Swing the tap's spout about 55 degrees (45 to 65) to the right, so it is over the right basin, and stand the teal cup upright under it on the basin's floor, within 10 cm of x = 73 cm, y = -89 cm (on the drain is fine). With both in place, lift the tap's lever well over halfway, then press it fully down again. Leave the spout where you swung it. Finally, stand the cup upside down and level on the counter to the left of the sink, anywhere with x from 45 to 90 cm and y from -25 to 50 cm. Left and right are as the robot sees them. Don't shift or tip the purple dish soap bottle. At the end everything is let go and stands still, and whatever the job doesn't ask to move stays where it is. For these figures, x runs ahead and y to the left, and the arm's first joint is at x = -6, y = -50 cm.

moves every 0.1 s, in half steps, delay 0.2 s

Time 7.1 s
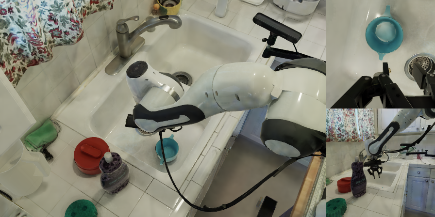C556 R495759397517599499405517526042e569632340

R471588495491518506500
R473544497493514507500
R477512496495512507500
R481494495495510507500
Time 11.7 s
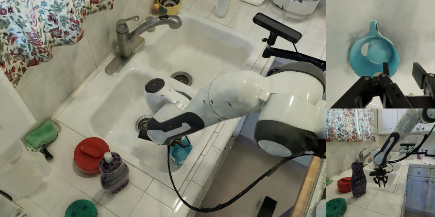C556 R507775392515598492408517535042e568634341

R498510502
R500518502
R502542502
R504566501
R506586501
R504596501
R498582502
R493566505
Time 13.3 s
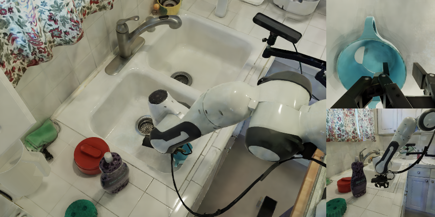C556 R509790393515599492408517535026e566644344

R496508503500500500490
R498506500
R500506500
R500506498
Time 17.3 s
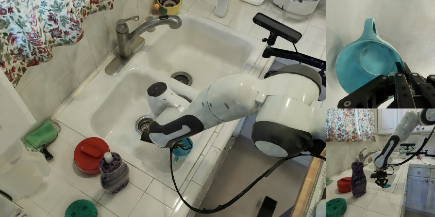C556 R508780393515599492408517534005e568636342

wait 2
R500482500500494500496
R500464502500486500496
R499414504500468502496
R497368505498452502496
R503328504496438503496
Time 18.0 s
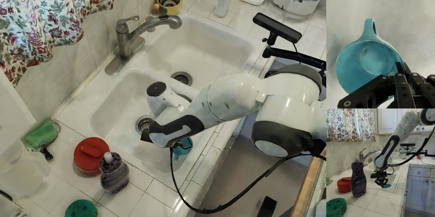C556 R508779394515599494407517532005e568635342

R514306499494432499496
R530310507494426499496
R539324513493422497496
R550352529493418497496
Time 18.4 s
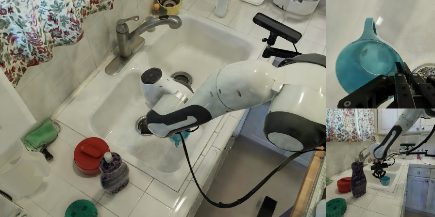C556 R503754399514599501401514498005e574623341

R556376539491416498496
R561402556491414498496
R565418567492410499496
R574436582492406499496
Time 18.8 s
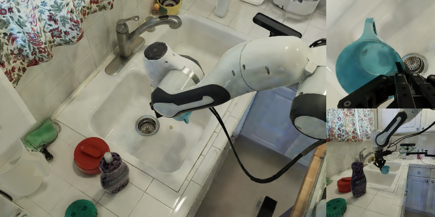C556 R508734409513599507411515458005e583611341

R576450594492404499496
R581466609492400501496
R581480621494398501496
R580490628494396503496
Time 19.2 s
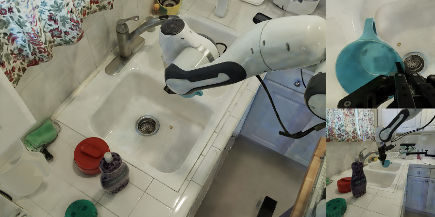C556 R517726424511599510436514425005e590607346

R577496630494396503496
R562512625496402503496
R549528623496408503496
R530556610496418503496
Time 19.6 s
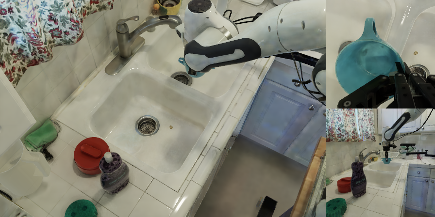C556 R534724448504599511488512401005e598609357

R516578599496426503496
R501602585496436503496
R493618572496442503496
R480638559498454502496
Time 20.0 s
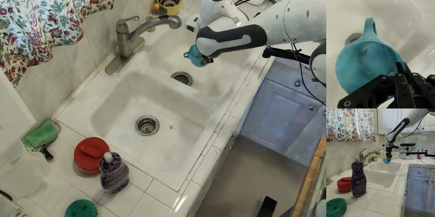C556 R541731462500599511522510403005e602615366

R472652548498462502496
R464668535498468502496
R460676528499472504496
R460672526499476504496
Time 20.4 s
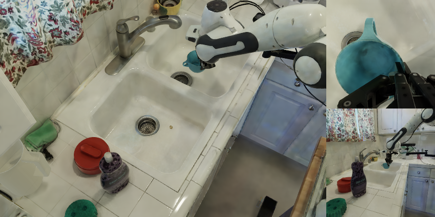C556 R542754470498600509544509411005e601633376

R462666525501480504496
R466636525501484504496
R468610524501486504496
R471574520501488504496
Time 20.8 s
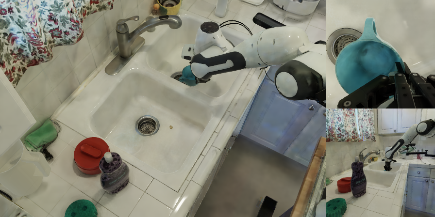C556 R539777472498600507551508415005e599652381

R476550513500492502496
R481524506500492502496
R482508499498494500496
R485498497498494500496
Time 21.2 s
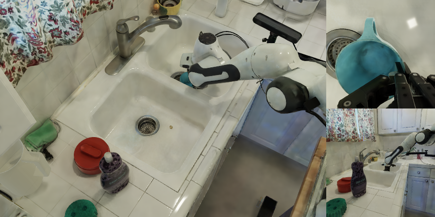C556 R538790475496600509553510416005e598668382

R486496492496494501496
R488498490496494499496
R488500488496494499496
R490502490498494498496
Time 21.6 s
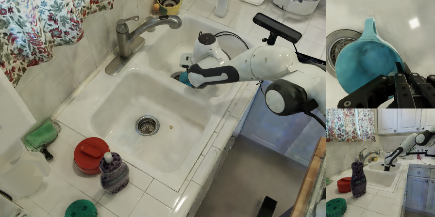C556 R537790476495599510554510416005e598670381

R491504494
R495504497
hold
hold
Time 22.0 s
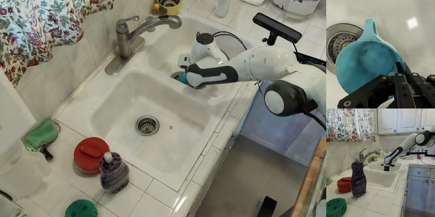C556 R535790474496600508556509418005e597670381

hold
hold
hold
hold
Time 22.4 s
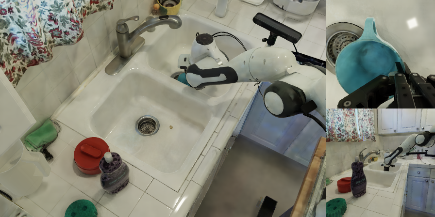C556 R535790474496600508556509418005e597671381

R502498500498500500538
R502498500498500500538
R502496500498500502538
R502496500500502502526
R502482498500502502513
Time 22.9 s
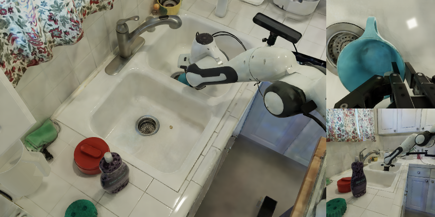C556 R536790475496600508556509418029e597671381

R501464496
R500416490503500504500
R501374484503498506500
R503336471510496508500
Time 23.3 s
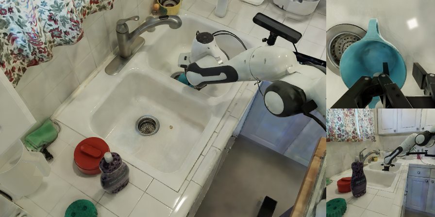C556 R535788476496600509556510418042e598668381

R506312456512494512500
R509306439519490517500
R513308426524488518500
R511316419528486519500
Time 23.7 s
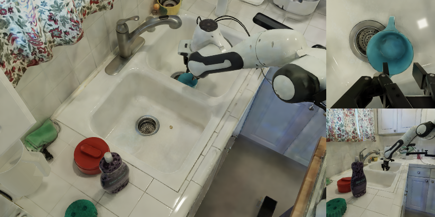C556 R532767478490598516557519420042e599650380

R509322415530486519500
R497328419532484520500
R488332423533484522500
R473338432535484522500
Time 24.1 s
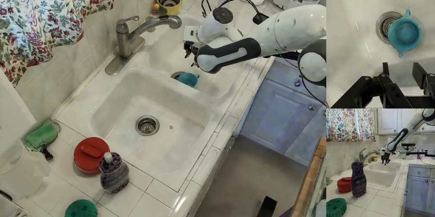C556 R527736473475591532558541430042e605622373

R462340438537484524500
R447348447537484524500
R436354451537484524500
R420370462533486522500
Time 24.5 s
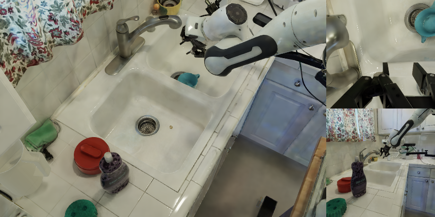C556 R519711469460579546557561445042e608609364

R410384474531488523500
R397404495528492521500
R386416513526492520500
R374438531521494516500
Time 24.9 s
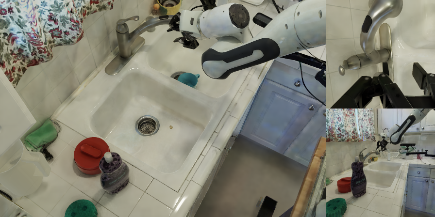C556 R504692465448566555553575460042e605606359

R362458548519496517500
R383482550515498514500
R405498548510500510500
R441506535505500507500
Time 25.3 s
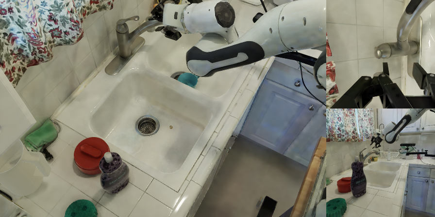C556 R486683469442557559550582470042e597611359

R470502526503502506500
R489496516
R497494507
R500494502
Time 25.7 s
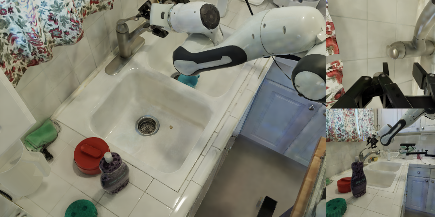C556 R479684473441554560548583473042e592619362

hold
hold
hold
hold
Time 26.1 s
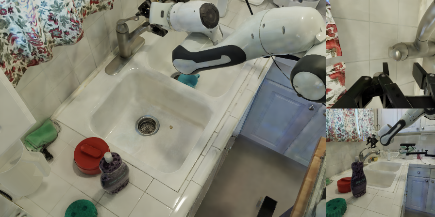C556 R479683473441553560547584472042e592619362

hold
hold
hold
hold
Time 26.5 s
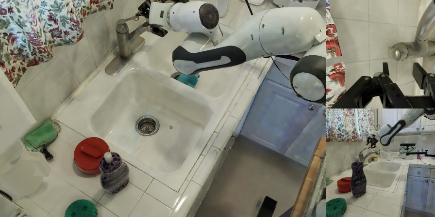C556 R479683473441553560547584472042e591620362

R490514514
R477528529
R456548551
R439566568
R444554559501500504494
R457534544501498506494
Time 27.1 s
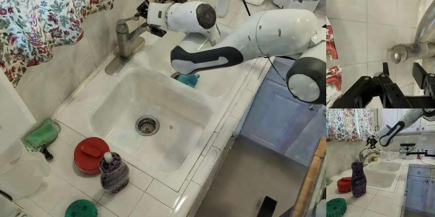C556 R477686476442554560548583472042e590624363

R475512531501498504484
R486494523500498502489
R484474523500498500486
R476466523500498500495
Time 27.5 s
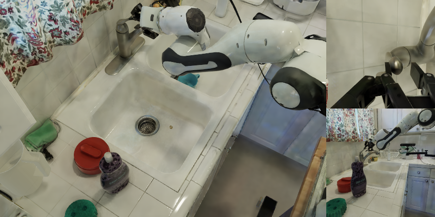C556 R471692481441553561546584472028e587635368

R470464524
R466462527
R466464527
R468466526505496503500
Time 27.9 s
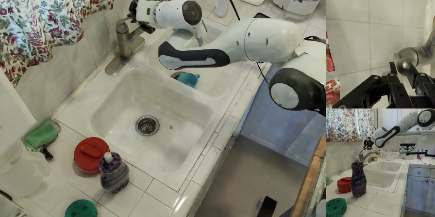C556 R469689482442555560547583470022e586637368

R474472525505496503500
R478478522505498503500
R485484519
R489488516
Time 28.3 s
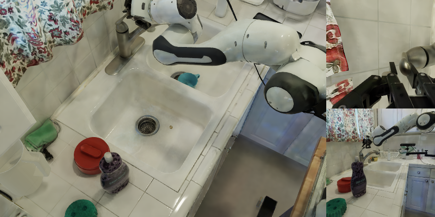C556 R464685484442555560548583470022e585643369

R494490513
R496492513
R498492511
R498492511
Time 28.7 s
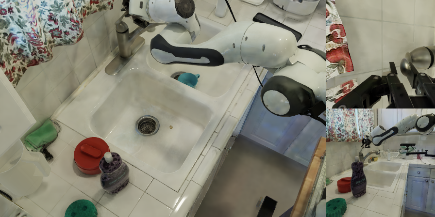C556 R463685485442554561547583471022e584645369

R500492510
R499494508
R501494508
R503496506
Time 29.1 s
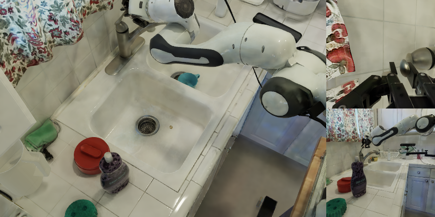C556 R463684486441554561548583472022e584647369

R503496504
hold
R499500496
R497502492
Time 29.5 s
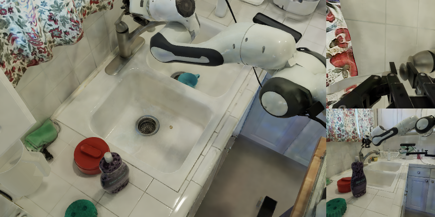C556 R464683487441553561547584473022e584648370

R497504492
R497504492
R497504492
R497504492
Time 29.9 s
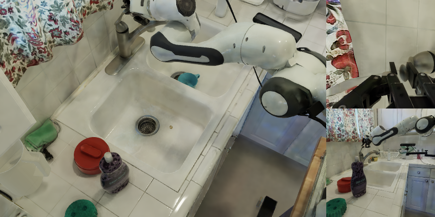C556 R464683487441553561547584472022e584648370

R497518494498498500518
R495532497498498500518
R496542499498498500517
R501550506500500500505
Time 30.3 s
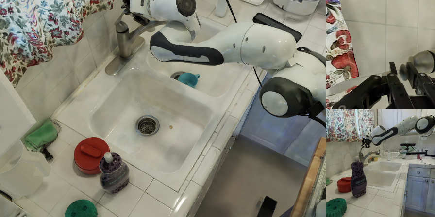C556 R463684487441553560547584472035e584649370

R504548509
R504542511
R506532511
R512534508
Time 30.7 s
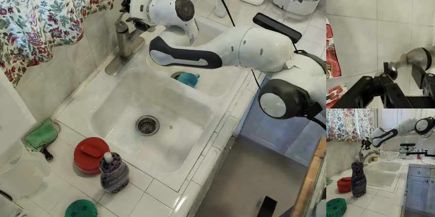C556 R463689486440554560547584472040e583650370

R519534503
R525536502
R532538496
R539540493497502494500
